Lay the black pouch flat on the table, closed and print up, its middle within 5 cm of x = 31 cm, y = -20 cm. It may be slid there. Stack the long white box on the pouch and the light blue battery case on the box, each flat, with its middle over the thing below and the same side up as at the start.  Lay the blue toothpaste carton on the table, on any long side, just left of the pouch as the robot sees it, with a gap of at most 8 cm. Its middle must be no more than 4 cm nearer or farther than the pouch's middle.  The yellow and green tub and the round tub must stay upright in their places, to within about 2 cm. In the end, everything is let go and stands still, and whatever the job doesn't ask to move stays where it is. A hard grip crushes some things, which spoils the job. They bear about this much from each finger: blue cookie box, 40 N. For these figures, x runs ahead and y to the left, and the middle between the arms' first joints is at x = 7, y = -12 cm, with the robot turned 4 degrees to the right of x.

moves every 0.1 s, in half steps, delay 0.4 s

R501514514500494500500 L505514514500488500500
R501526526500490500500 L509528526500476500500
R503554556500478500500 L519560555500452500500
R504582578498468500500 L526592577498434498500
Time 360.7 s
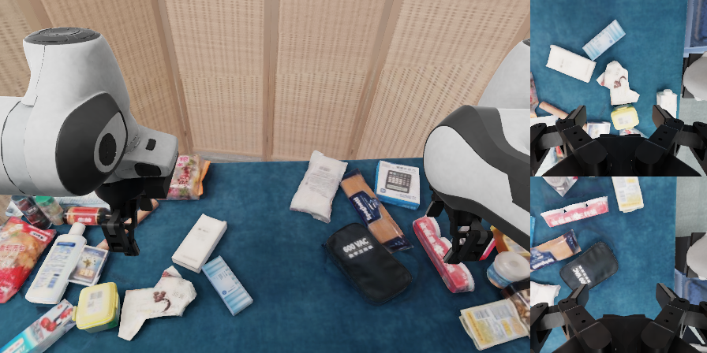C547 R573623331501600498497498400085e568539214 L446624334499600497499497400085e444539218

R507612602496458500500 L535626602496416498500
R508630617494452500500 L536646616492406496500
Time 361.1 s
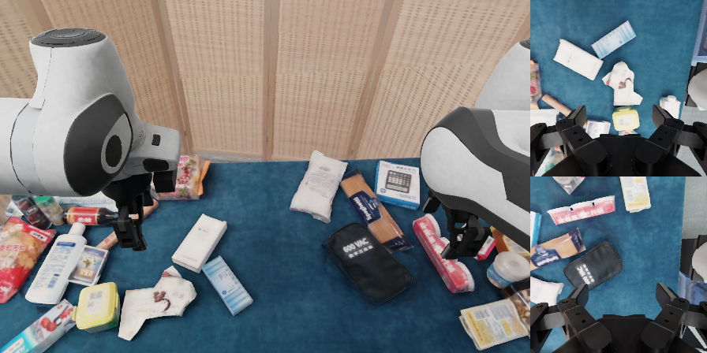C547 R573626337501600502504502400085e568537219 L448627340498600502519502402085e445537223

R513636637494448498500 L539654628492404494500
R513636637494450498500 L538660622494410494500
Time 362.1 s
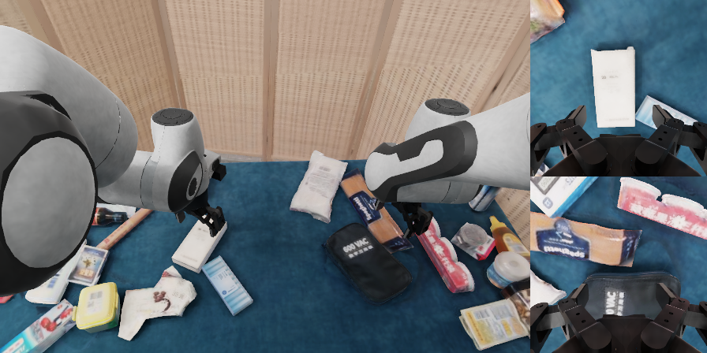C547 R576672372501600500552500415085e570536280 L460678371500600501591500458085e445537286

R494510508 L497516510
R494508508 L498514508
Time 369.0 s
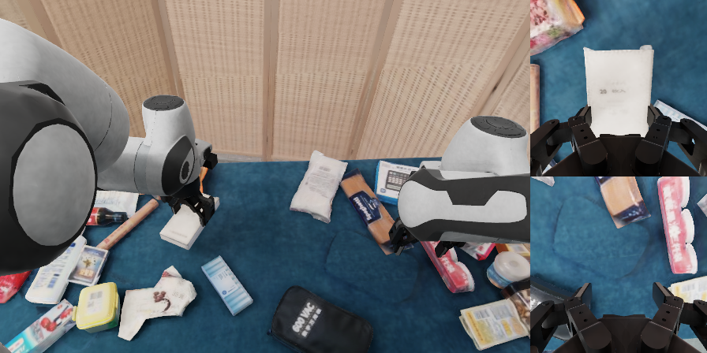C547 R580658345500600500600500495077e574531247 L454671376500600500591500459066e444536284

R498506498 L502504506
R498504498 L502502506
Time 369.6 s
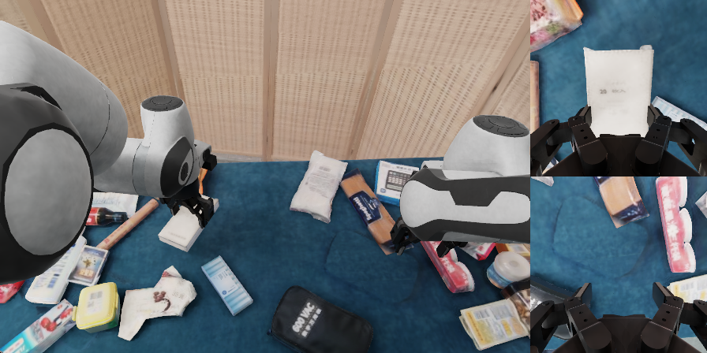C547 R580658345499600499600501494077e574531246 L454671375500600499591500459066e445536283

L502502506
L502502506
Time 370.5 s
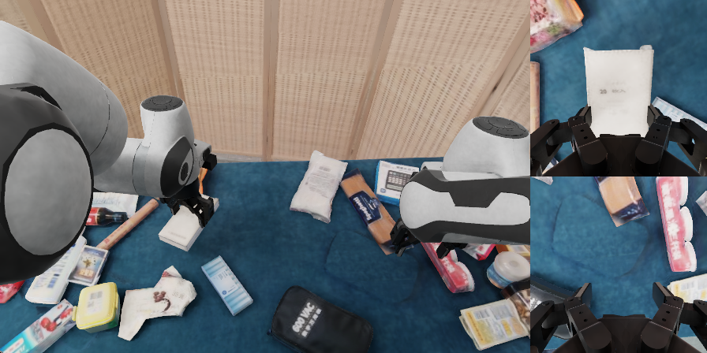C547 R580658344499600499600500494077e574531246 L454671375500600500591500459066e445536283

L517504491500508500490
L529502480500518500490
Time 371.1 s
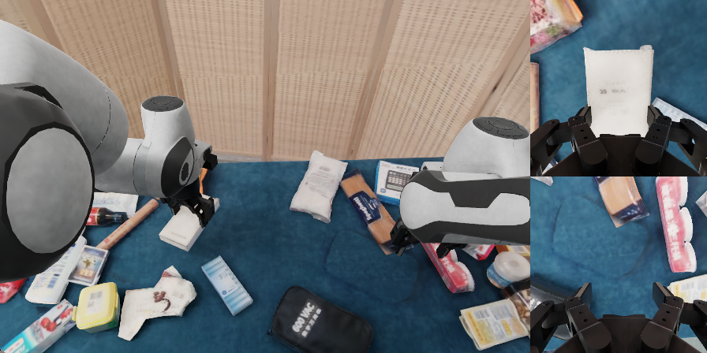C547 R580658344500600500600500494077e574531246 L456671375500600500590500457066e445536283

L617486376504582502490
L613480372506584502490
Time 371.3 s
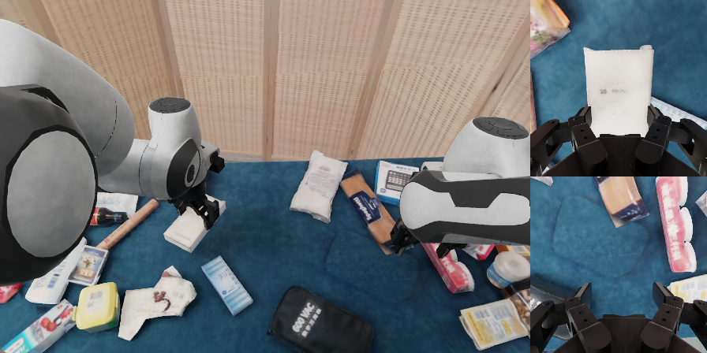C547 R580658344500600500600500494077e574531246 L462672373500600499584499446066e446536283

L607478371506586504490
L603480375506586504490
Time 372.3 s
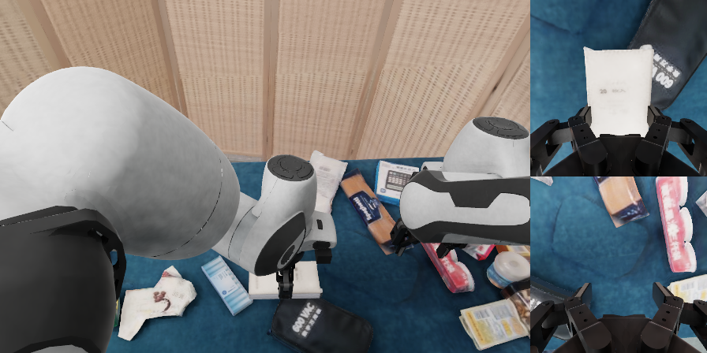C547 R580658344500600500600500494077e574531246 L514673333501600497490498400066e458533269

L520520471504532504490
L503534488504520504490
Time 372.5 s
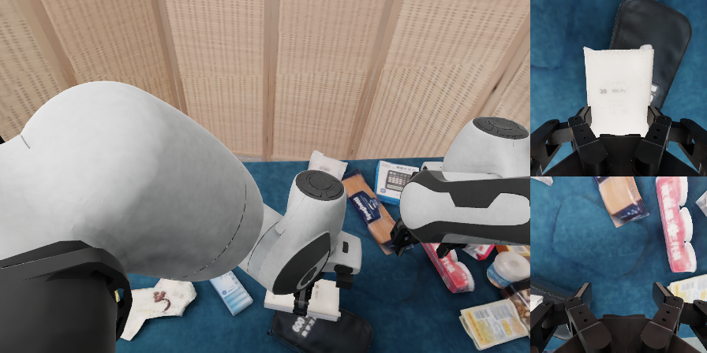C547 R580658344500600500600500494077e574531246 L523673325501600498471498404066e459533267

L492542498502512504490
L490544501500506502490
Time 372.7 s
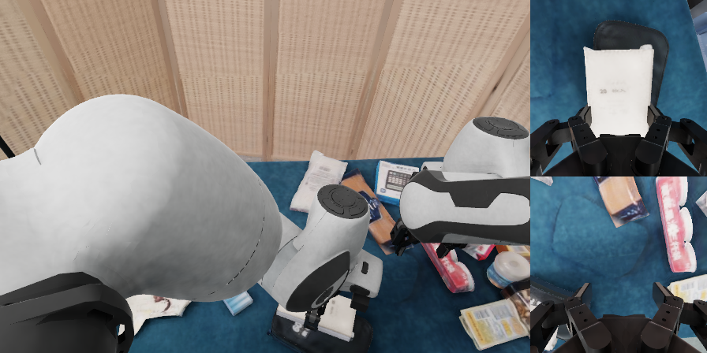C547 R580658344500600500600500494077e574531246 L528673320502600498459499409066e460533266

L488542501
L486538503
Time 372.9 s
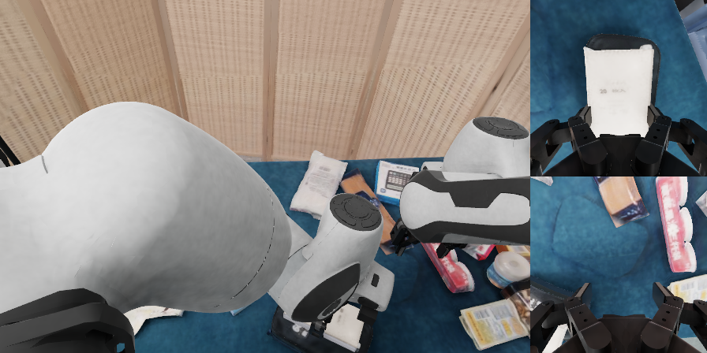C547 R580658344500600500600500494077e574531246 L530674318501600500453500412066e461533267

L486528505
L486518505
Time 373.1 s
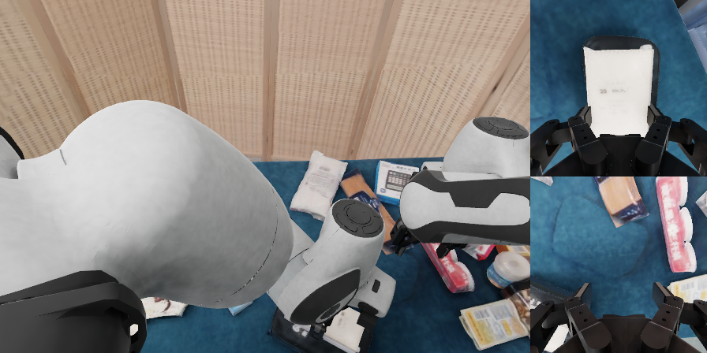C547 R580658344500600500600500494077e574531246 L530677318501600499451500413066e462534269

L488510505
L488506505504498504490
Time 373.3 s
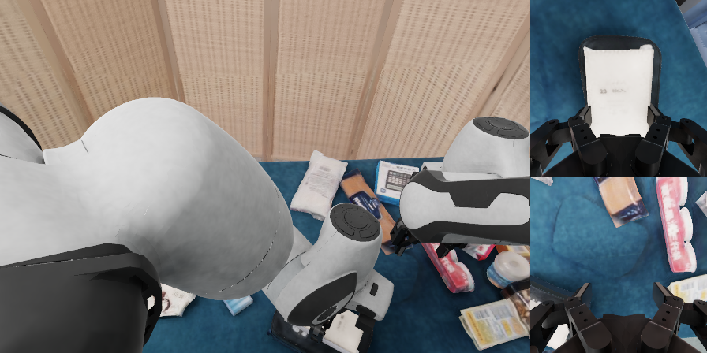C547 R580658344500600500600500494077e574531246 L530679318502600499450500413066e462535272

L488504505504498504519
L488504505504498504519
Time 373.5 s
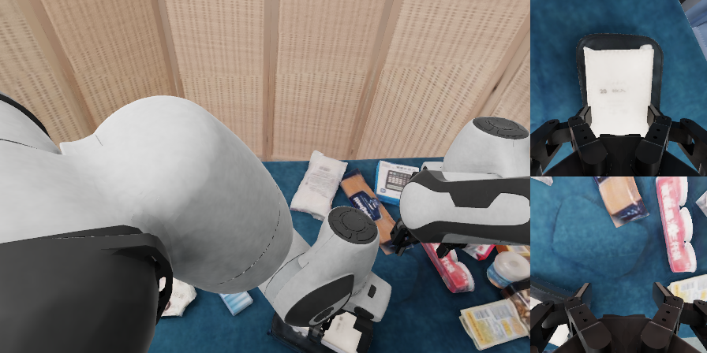C547 R580658344500600500600500494077e574531246 L530681318502600498450499413066e463535274

L490502503504500504519
L492498502502500502509
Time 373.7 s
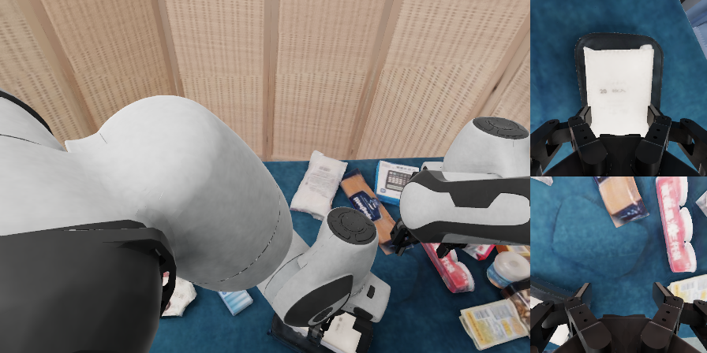C547 R580658344500600500600500494077e574531246 L530681318502600498451499413066e463535274

L494480500
L494462498
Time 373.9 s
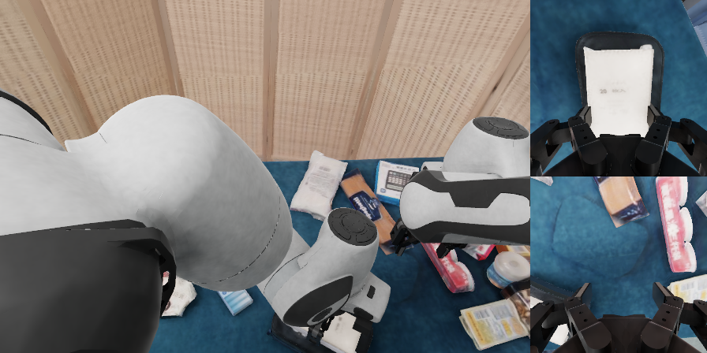C547 R580658344500600500600500494077e574531246 L530681318501600499451500413075e463535274

L494436498
L492414496
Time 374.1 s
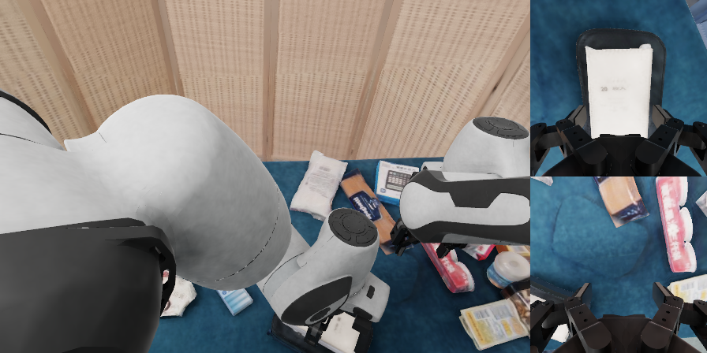C547 R580658344500600500600500494077e574531246 L529681319500600500451500413085e463535274

L490412495
L488420493504504502500
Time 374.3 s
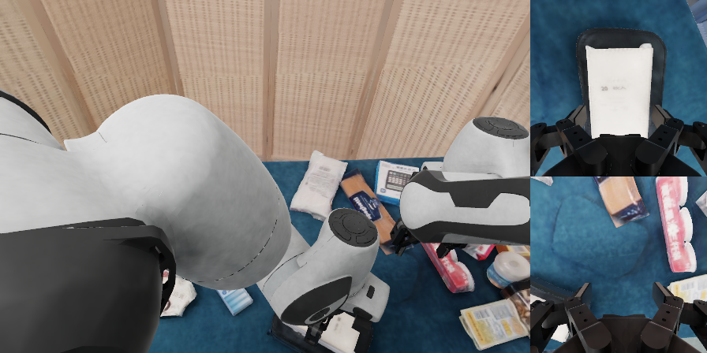C547 R580658344500600500600500494077e574531246 L530681319501600500452500412085e463535274

L489444487
L489464483
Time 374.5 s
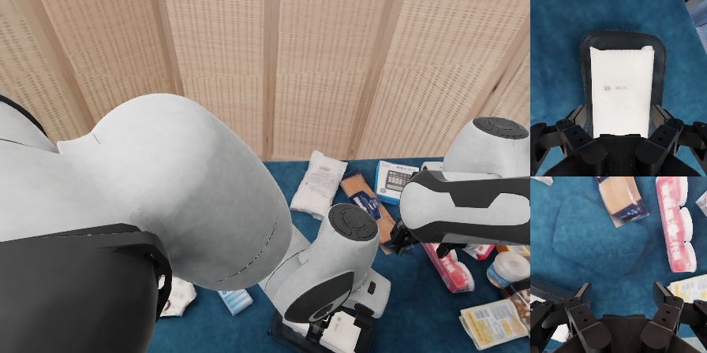C547 R580658344500600500600500494077e574531246 L530677319501600498453499412085e462534271

L491480481
L489488479
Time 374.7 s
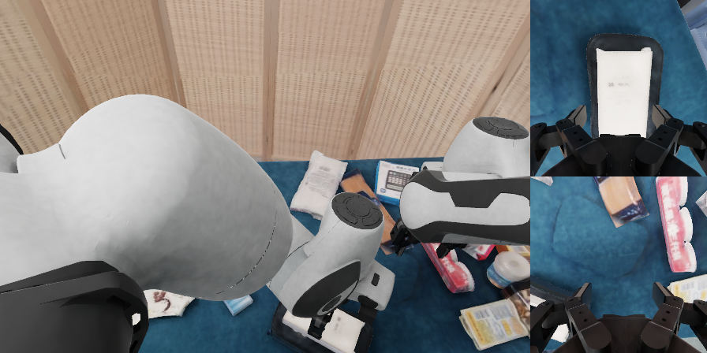C547 R580658344500600500600500494077e574531246 L530672321501600500453500412085e460533266

L489488479
L491488481
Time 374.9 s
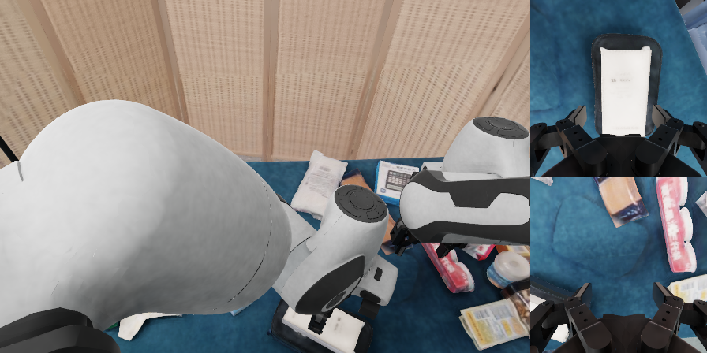C547 R580658344500600500600500494077e574531246 L530669321500600501453501412085e460533263

L491488483
L491488489
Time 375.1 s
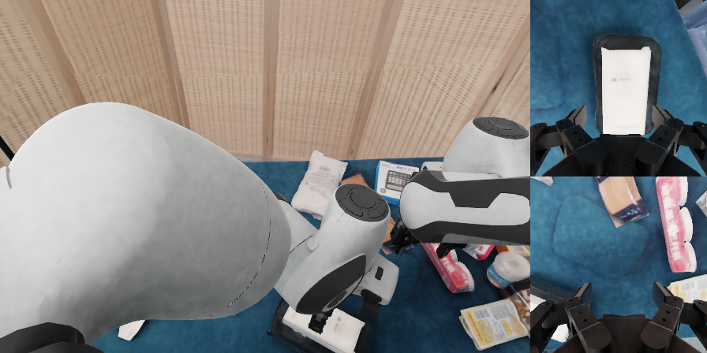C547 R580658344500600500600500494077e574531246 L530669321500600501453501412085e460532262

L490492493
L492496498
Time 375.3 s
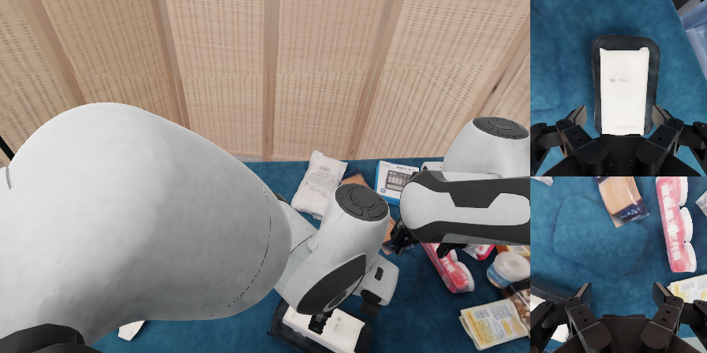C547 R580658344500600500600500494077e574531246 L530669320500600500452500412085e459532262

L496500500
hold
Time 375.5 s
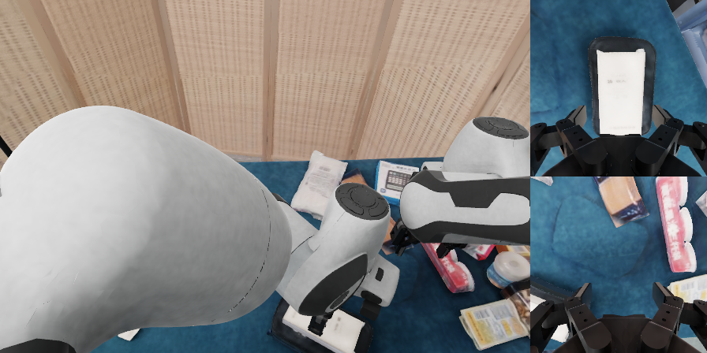C547 R580658344500600500600500494077e574531246 L530668319500600499451500413085e459532260

L502504500
L504504500
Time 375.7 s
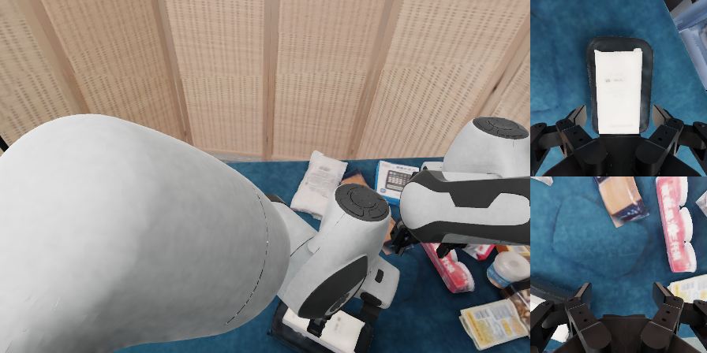C547 R580658344500600500600500494077e574531246 L529667318500600500451500413085e459532259

L504504500
L504504500
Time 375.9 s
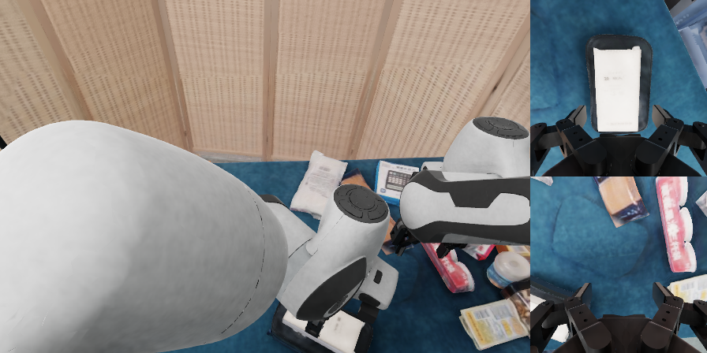C547 R580658344500600500600500494077e574531246 L528667318500600501451500413085e458532258

L504504500
L504504500
L504504500
L504504500
L487504509498496500500
L471504518498492500500
L432504538498482500500
L397502555500474500500
L360498567502466500500
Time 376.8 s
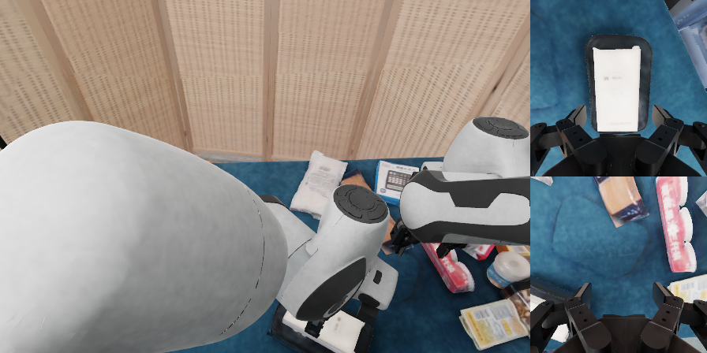C547 R580658344500600500600500494077e574531246 L528667318500600500452500412085e458532258

L338492572504460502500
R480502501500498500500 L326488567506458502500
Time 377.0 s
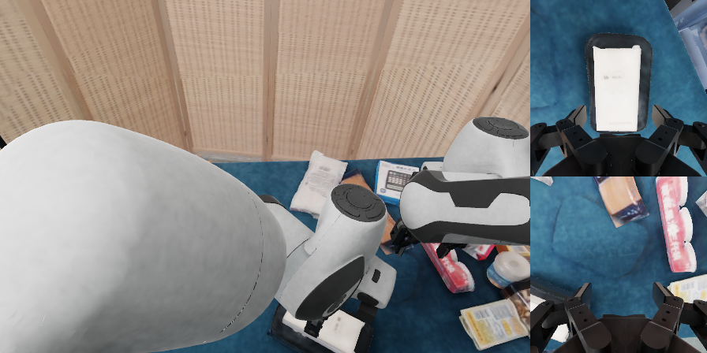C547 R580658344500600500600500494077e574531246 L526667319500600499454499411085e458532258

R462502502500494500500 L323486559508456502500
R424504502500486500500 L321484547508456500500
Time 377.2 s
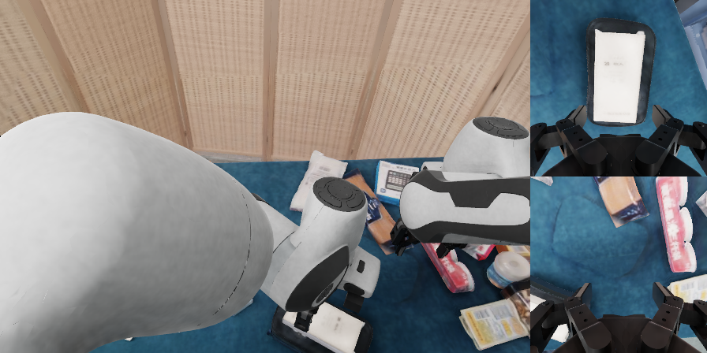C547 R580658344500600500600500494077e574531246 L518669324500600497461497408085e457532258

R392508500500480500500 L322486539508454500500
R356510498500476502500 L320486529508454500500
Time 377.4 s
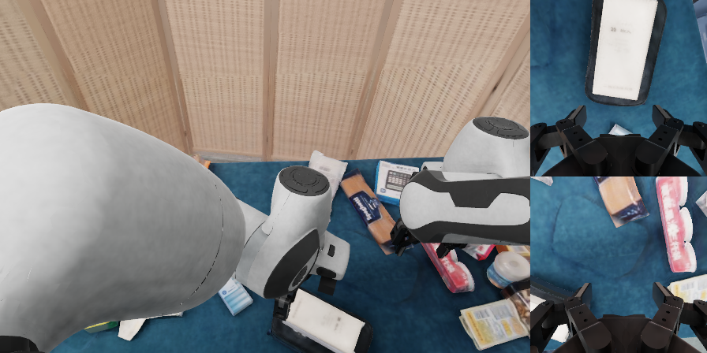C547 R580658344500600500600500494077e574531246 L506669329500600497472497404085e455531257

R334514497500474502500 L321486521506454502500
R324514495500474504500 L319488511506454502500
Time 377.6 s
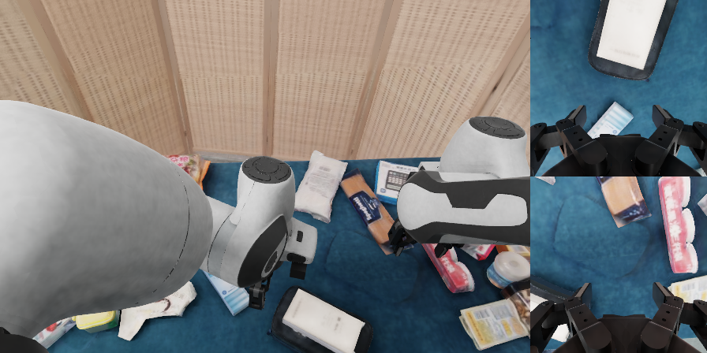C547 R577658345500600500600500498077e573531246 L493669334500600497483497401085e453531255

R324514495500472504500 L318488504506454502500
R326512499498472504500 L316488492506454504495
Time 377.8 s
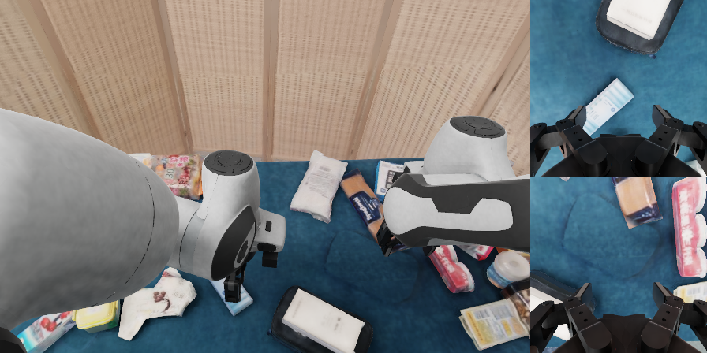C547 R568659345502600500600498505077e572531247 L480669336500600497496497400085e451531253

R328510505498474504500 L314488486506456506495
R325510509496474506500 L317488474506456506494
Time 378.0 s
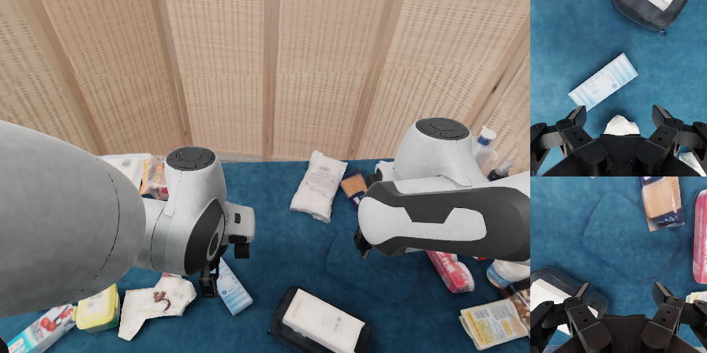C547 R555660345502600501599498514077e571531248 L467669338501600497508497400085e450531251

R323512509496474506500 L318488466504456506500
R321514509496472504500 L320490456504456506500
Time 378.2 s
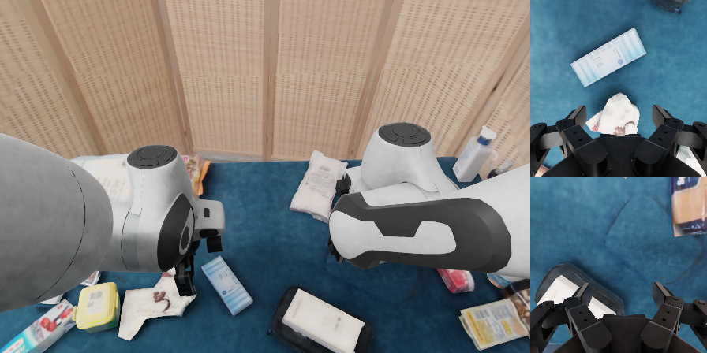C547 R543661344502600501597498523077e569531251 L454669338503600497521497402084e449531250

R321514509496474504500 L322490449504458508500
R321514509496474504500 L327490439502458508500
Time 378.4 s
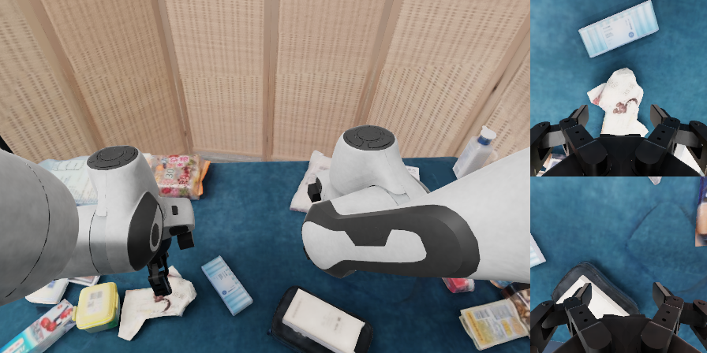C547 R530661343502600502595498531077e567531254 L441668337503600498533497406080e448531249

R323516509496474502500 L329490433502458506500
R341530510496476502500 L340492427502460506500
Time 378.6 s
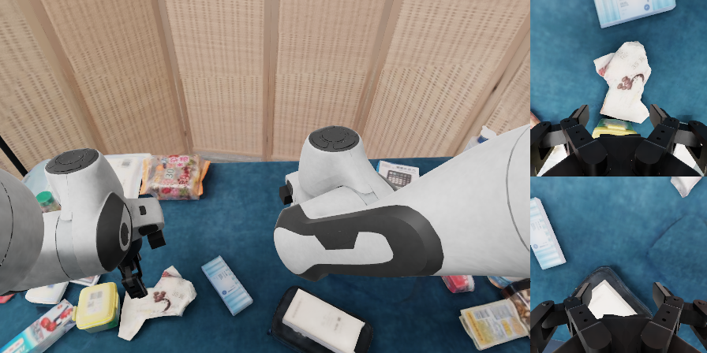C547 R518662344502600502592498539077e563531258 L428668334503600498545497410078e448531248

R359544511496478500500 L344494428502462506500
R397574511496484498500 L367512437502470506500
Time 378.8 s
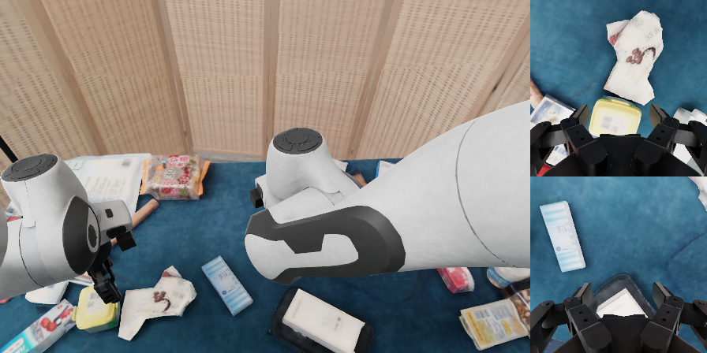C547 R505663343501600502588499547077e559532263 L415668331503600499555497416078e447531248

R423594512498490498500 L387532448500476506500
R453600512 L420560466498486506500
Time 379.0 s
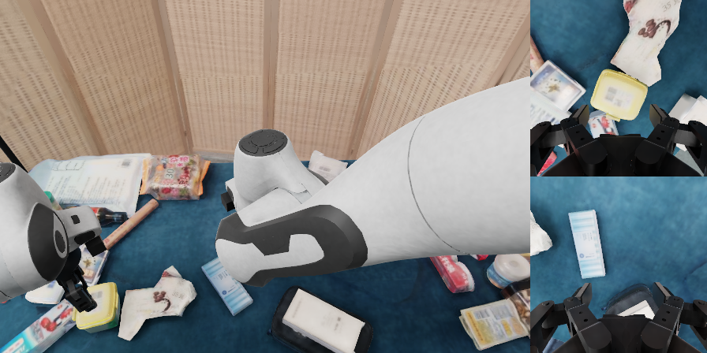C547 R492664343499600502585500553077e555534269 L403668325503600499564498423078e446531248

R473596511 L445584479496492504500
R483572509 L464584490494498504500
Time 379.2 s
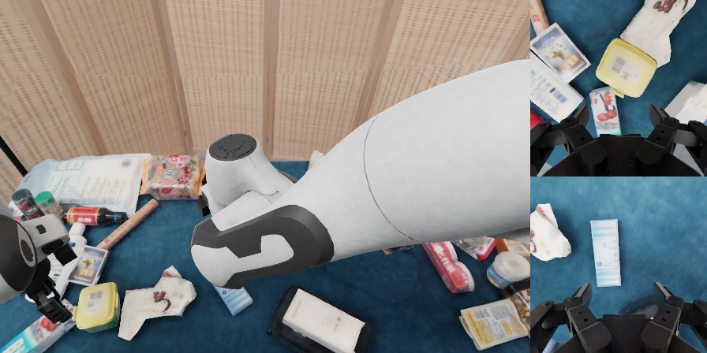C547 R484668343500600501581500558077e550537275 L393668319502600501571499430078e446531247

R489548511 L476576495494500502500
R489520511 L480550497
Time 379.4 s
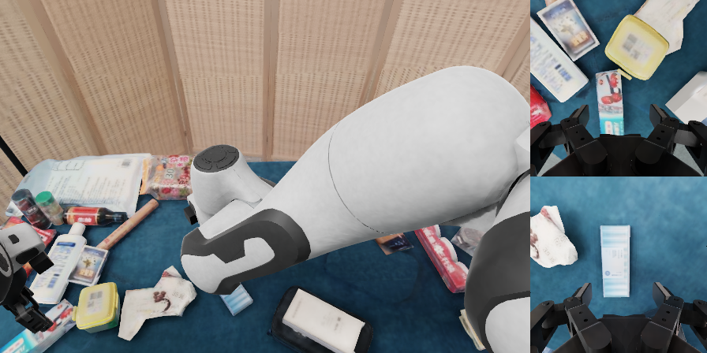C547 R480676343500600500580500560077e546540281 L387670316502600503575501434078e444531249

R489502511 L480526503
R489492511 L480510507
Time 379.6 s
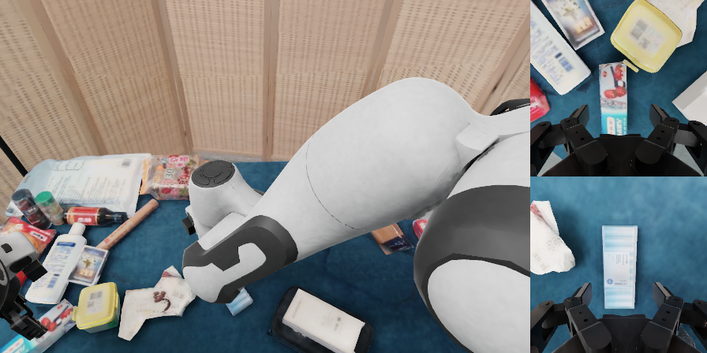C547 R479684343500600499579500561077e543543285 L385675315501600502576501436078e440531254

R491490510 L480502509
R493490510 L482502507
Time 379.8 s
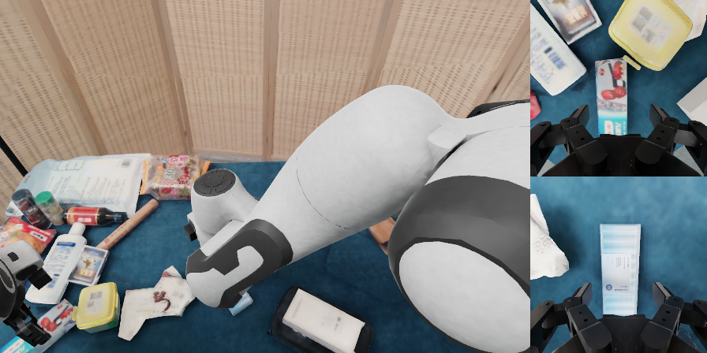C547 R479688343500600499579501561077e542545288 L385680314501600500576499435078e436531259

R496492506 L484502507
R498494502 L486504505
